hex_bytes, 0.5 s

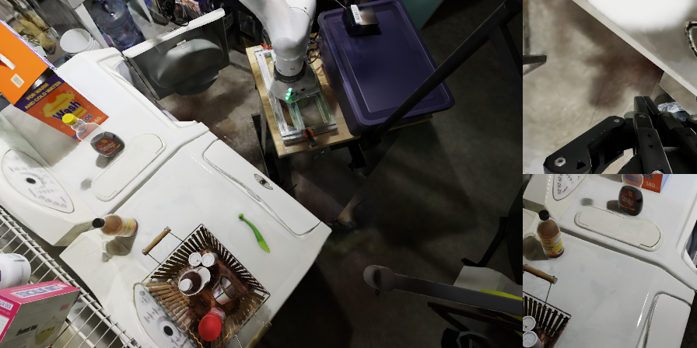R -453 988 1114, 4 100 0, -36 1 -93, 0. Camera 930, 0 96 27, 100 0 0

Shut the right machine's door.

993922803800800800FFF
